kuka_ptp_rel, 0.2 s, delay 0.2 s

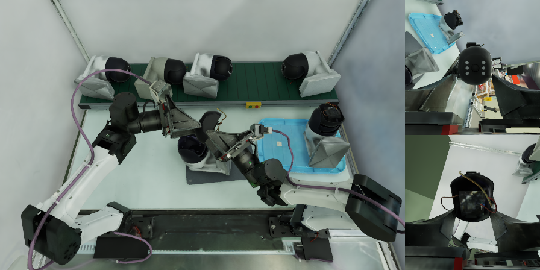R joints 61 68 22 69 19 78, 193 4 322, 70 61 38, 34 18 -92, 73. L joints -23 63 54 -1 51 -60, 218 51 333, 26 -96 -10, -34 -19 92, 86. Camera -175 8 951, 51 2 -86, 1 -100 -2

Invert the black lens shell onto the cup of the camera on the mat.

R: GRIP(32.8)
L: PTP_REL {A1 -0.92, A2 1.55, A3 1.06, A4 -0.01, A5 0.16, A6 -0.02}
L: GRIP(86.6)
